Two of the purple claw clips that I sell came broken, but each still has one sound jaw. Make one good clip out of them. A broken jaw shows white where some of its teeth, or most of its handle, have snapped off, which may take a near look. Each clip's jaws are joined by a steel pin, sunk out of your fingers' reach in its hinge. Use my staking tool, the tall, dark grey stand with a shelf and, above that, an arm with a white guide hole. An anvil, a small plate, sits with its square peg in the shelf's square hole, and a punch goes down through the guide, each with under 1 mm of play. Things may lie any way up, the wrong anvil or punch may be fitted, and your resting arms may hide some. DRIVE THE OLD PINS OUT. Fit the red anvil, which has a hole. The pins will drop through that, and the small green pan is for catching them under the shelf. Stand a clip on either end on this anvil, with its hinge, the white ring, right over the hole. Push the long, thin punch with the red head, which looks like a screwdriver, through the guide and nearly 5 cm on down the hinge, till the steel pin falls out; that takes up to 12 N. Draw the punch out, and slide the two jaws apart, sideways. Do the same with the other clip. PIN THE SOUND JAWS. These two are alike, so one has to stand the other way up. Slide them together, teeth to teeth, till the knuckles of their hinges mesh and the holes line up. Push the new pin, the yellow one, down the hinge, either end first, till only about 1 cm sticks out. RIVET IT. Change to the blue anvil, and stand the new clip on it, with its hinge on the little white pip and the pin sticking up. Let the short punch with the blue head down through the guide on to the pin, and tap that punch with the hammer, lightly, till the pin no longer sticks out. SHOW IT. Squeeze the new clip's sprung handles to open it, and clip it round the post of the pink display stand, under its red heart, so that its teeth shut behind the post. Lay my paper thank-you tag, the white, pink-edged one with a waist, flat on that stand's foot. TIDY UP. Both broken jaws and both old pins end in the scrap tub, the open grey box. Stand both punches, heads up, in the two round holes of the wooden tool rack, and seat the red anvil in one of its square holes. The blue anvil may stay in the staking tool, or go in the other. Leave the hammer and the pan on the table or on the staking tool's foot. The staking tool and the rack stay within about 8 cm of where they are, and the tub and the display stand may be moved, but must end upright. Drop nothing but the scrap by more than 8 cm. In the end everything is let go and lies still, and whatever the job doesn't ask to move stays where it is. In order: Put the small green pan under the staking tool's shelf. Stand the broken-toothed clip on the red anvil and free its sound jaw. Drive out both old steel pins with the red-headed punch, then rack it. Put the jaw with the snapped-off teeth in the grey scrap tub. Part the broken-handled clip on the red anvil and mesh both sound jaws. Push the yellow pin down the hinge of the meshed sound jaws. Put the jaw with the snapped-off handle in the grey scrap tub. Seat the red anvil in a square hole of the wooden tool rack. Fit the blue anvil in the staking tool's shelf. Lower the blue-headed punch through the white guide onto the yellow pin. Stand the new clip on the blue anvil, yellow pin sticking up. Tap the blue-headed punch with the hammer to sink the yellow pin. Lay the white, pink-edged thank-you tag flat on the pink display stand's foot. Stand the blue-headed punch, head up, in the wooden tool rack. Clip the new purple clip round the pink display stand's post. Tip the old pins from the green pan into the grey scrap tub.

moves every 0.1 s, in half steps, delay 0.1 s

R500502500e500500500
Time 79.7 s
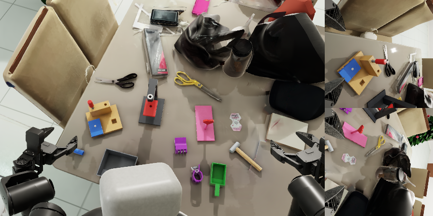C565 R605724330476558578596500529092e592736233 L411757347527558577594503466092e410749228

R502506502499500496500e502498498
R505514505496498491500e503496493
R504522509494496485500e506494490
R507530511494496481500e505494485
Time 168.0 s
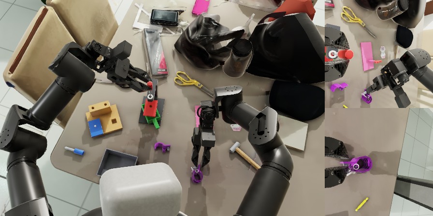C565 R542782314495579439400501509014e579688306 L495726377575565489485500401018e402701314

R498502500498502500486
R498500500498502500486
R500502500500500500492
hold
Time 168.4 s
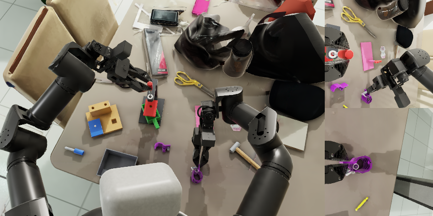C565 R542782314494579439400500510004e579689306 L495726377575565489485500401018e402701314

hold
hold
R500490498
R500478498
R500468502
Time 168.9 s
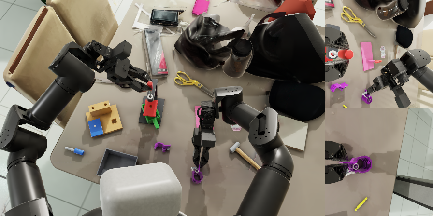C565 R542781314494579439400500510004e580688305 L495726377575565489485500401018e402701314

R500468502
R500468502
R500470502
R492478512500512500497
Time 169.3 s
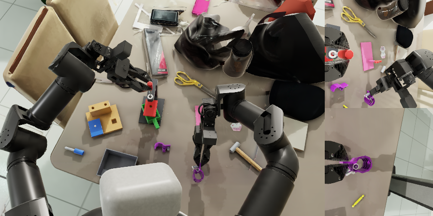C565 R542775314494579439400500510004e582683305 L495726377575565489485500401018e402701314

R486482520500522500497
R486484522500526500497
R486484522500526500497
R486484522500526500497
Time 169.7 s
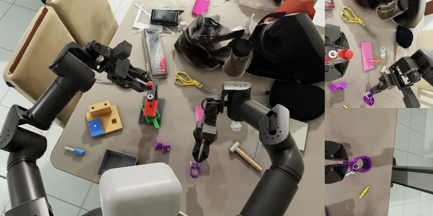C565 R539771318484579441404501527004e585680303 L495726377575565489485500401018e402701314

R485484522500526502497
R485484522500526502497
R484484520500524500497
R484482520500524500497
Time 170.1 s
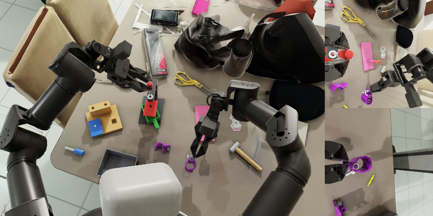C565 R536769323473579445411501545004e588677301 L495726377575565489485500401018e402701314

R485482522500526502497
R486482522500526502497
R486482522500526500497
R485482522500526500497
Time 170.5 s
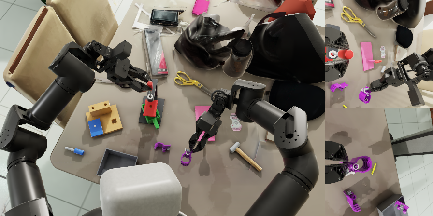C565 R533766327464579451420500560004e591674299 L495726377575565489485500401018e402701314

R485484522498524502497
R484484520498524502497
R485486522500526500497
R485484522500526500497
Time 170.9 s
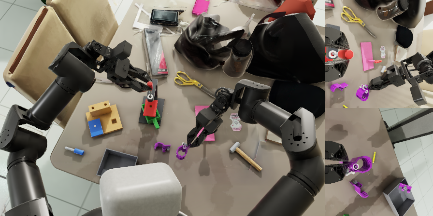C565 R530763332454579460435501576004e594670296 L495726377575565489485500401018e402701314

R484484520500524500497
R484486520500524502497
R483486522500526502497
R486488520498526500497
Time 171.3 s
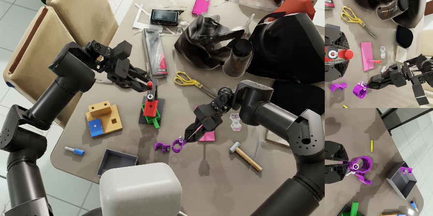C565 R527761337447579470451500587003e596667293 L495726377575565489485500401018e402701314

R484486520498524502497
R485488522500526502497
R486490520500524500497
R484488520500524500497
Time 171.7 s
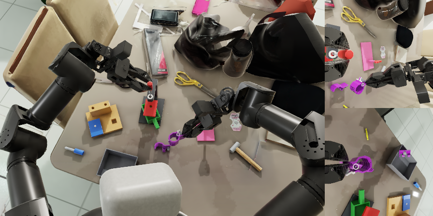C565 R524760341443579479466500594003e598665291 L495726377575565489485500401018e402701314

R483490522500526502497
R484490518498524502497
R486492518498524500497
R483492522500526500497
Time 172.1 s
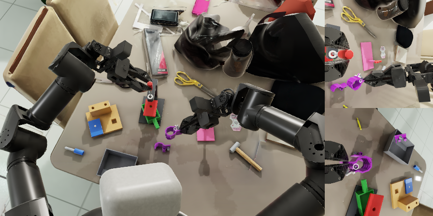C565 R521759346440579491487500599003e599662289 L495726377575565489485500401018e402701314

R484492520500524502497
R482492521500524502497
R483492522500528502497
R482490519500522502497
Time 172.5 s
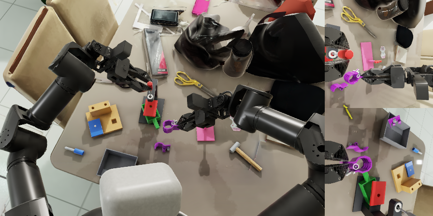C565 R518758351439579504507500600004e599660289 L495726377575565489485500401018e402701314

R482492519498522502497
R481494525498526500497
R482494521500524500497
R482494519500520502497
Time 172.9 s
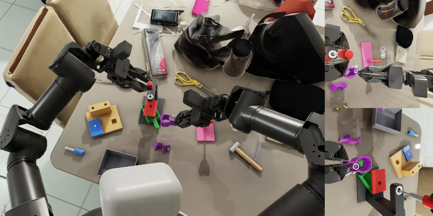C565 R515758356441579515525500597004e598659289 L495726377575565489485500401018e402701314

R483496516500520502497
R485496514500520502497
R486498509498516502497
R486498511498514500497
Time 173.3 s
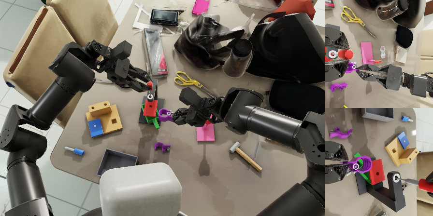C565 R514758359443579523537500593004e598659290 L495726377575565489485500401018e402701314

R486498511498514500497
R486496509500512502497
R489500507500512502497
R491500506498510502497
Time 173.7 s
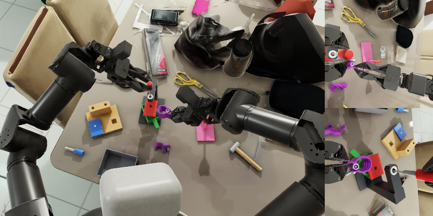C565 R512758362446579529547499588004e596659291 L495726377575565489485500401018e402701314

R491498506498508500497
R492498508498508500497
R492498508500506502497
R495498507500508502497
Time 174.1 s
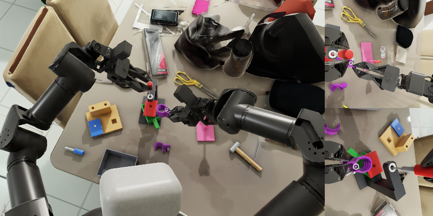C565 R511758363448579532552500586004e595659292 L495726377575565489485500401018e402701314

R493498506498508502497
R491498504498506500497
R493498506500506500497
R494496508500508502497
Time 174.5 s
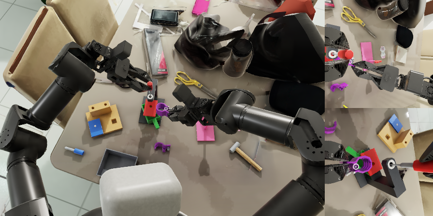C565 R510758364450579535556500583004e595659292 L495726377575565489485500401018e402701314

R493498506498508502497
R491498504498506502497
R491498506500506502497
R494498508500508502497
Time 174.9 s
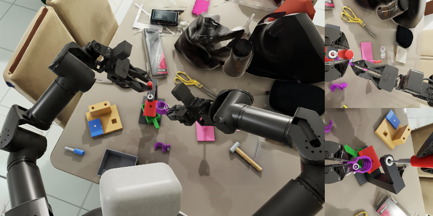C565 R510758366451579537561500580004e594659293 L495726377575565489485500401018e402701314

R491498506498506502497
R490498502
R495498503
R499498504
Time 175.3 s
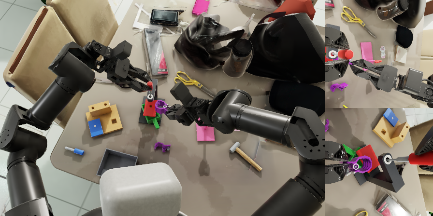C565 R509758366452579538563500578004e594659294 L495726377575565489485500401018e402701314

R499498504
R497498503
R496498501
hold
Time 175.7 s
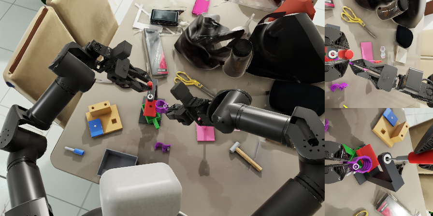C565 R509758366452579539563500578004e593659294 L495726377575565489485500401018e402701314

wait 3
R489500505
R477502509
R474502512
R478502511
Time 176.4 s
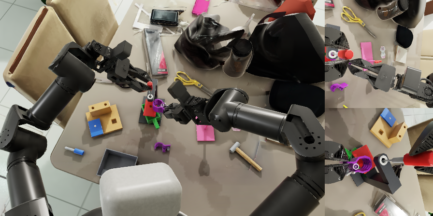C565 R505758368452579538563501578004e591659296 L495726377575565489485500401018e402701314

R480502511502502502497
R485502507
R487504505
R485502507
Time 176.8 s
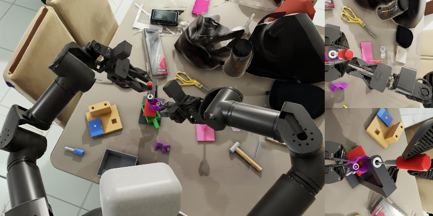C565 R501758370451578539564501577004e588660298 L495726377575565489485500401018e402701314

R485500507
R487500507
R489500507
R489502507
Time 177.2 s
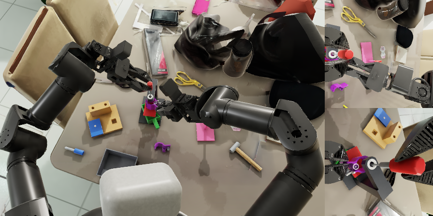C565 R498758371451578539564501577004e586660300 L495726377575565489485500401018e402701314

R491502506502498500497
R491502506
R493502504
R493500504
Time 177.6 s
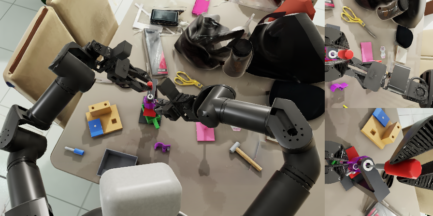C565 R496758372451578539563500578004e584661301 L495726377575565489485500401018e402701314

R495500503
R495500503
R497500503
R497502503
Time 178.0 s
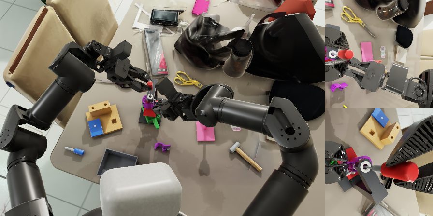C565 R495758372451578539563500578004e583661302 L495726377575565489485500401018e402701314

R495504503
R495504503498502498497
R495502503
R498502502
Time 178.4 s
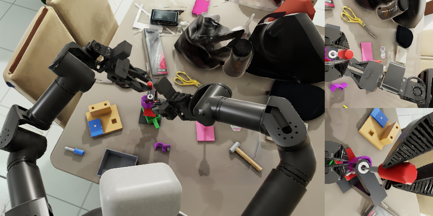C565 R494759373451578539563501577004e582661303 L495726377575565489485500401018e402701314

R502506502
R504506499
R504506499
R502506500
